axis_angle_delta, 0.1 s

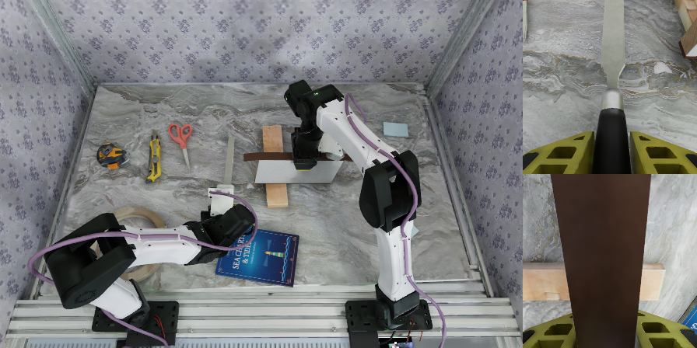R 375 -102 126, 0 11 -99, -100 -5 -1, 22. L 267 97 61, 78 -2 -62, -2 -100 1, 21. Camera -144 3 971, 49 0 -87, 0 -100 0

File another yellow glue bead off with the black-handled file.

right position: 0.2 0.4 -0.5; rotation: 0.22 0.20 -0.95 1.1; gripper: 0.0
left position: 0.4 0.6 -0.1; rotation: 0.63 0.31 -0.71 1.5; gripper: 0.0
